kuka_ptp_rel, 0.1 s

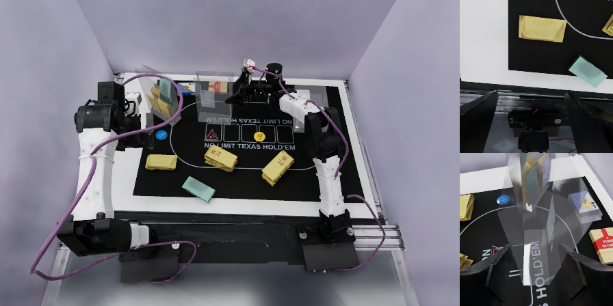R joints 16 137 106 15 -62 -10, 534 -3 164, 19 97 -13, 98 -21 -8, 62. L joints -1 79 89 -76 1 1, 266 305 254, 41 0 -91, 0 -100 0, 86. Camera -147 67 933, 48 -6 -88, -8 -100 2

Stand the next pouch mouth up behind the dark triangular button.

R: PTP_REL {A1 -0.07, A2 1.37, A3 0.15, A4 2.04, A5 -0.12, A6 0.62}
R: GRIP(45.6)
L: GRIP(85.8)
